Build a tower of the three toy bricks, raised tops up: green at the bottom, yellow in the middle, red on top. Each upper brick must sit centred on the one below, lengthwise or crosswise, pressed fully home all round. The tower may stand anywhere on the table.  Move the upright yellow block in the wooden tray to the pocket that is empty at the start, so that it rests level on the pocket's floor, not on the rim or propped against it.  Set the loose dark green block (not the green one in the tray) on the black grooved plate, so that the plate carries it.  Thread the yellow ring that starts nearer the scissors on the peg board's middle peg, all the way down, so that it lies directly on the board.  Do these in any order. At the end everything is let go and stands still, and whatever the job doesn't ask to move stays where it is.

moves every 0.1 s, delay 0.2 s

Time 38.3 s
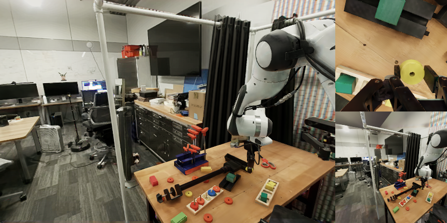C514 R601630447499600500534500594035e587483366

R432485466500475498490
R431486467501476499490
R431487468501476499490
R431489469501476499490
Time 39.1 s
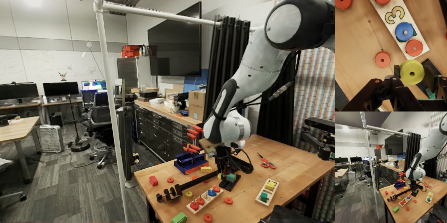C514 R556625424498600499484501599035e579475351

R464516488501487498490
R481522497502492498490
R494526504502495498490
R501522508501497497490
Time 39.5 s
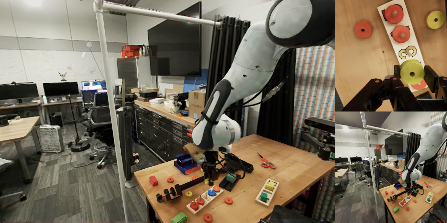C514 R542626417498600499470500595035e575475348

R502516509
R500510510
R498505511
R497504512
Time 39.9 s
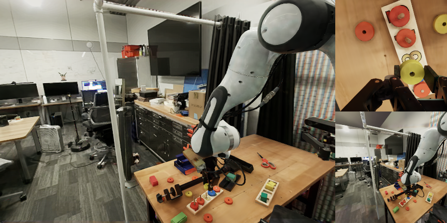C514 R543631416500600499468501595035e573477350

R498504511
R499505508
R500505504
R500503501
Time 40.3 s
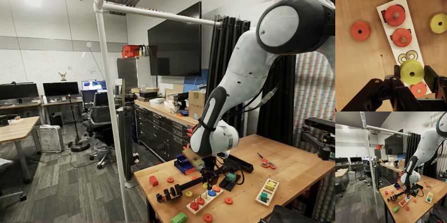C514 R542631419500600500468500595035e572478351

hold
R500498498
R500497498
R500497498
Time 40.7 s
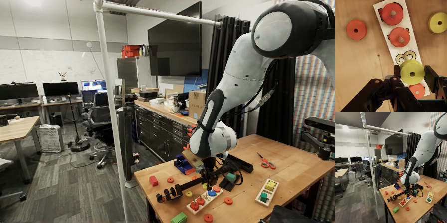C514 R542633419501600500467500594035e571479352

R500497498
R500497498
R500497498
R500497498
R500497498
R499500498
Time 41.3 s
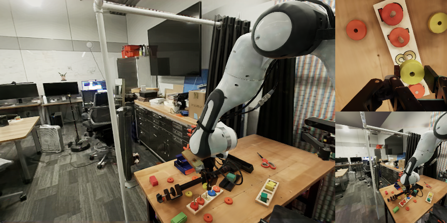C514 R542633419501600500467500594035e571479352

R498504498
R498507498
R498510498
R499512499
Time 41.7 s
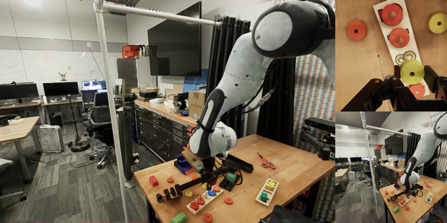C514 R542632419500600500467500594035e571479352

R500514500
R501516501
R501516502
R500516503
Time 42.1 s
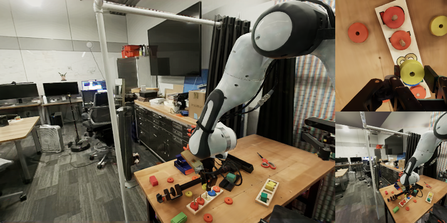C514 R541633418501600499467501594035e571479353

R499515504
R498515505
R498514506
R498514506
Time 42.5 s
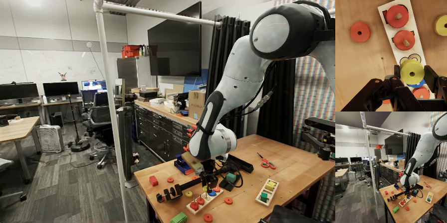C514 R542635417501600498467502594035e571480353

R498514506
R498514506
R498514506
R497515506
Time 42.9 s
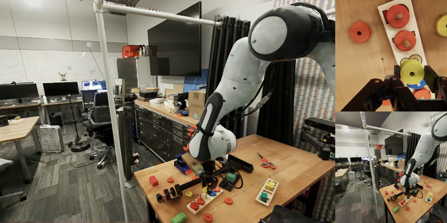C514 R542636417501600498467502594035e570481354

R497515506
R497515506
R498514506
R498513506
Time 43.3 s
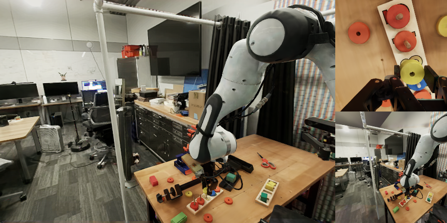C514 R542638417502600498466502594035e569481355

R498511506
R498510506
R497510506
R497510505
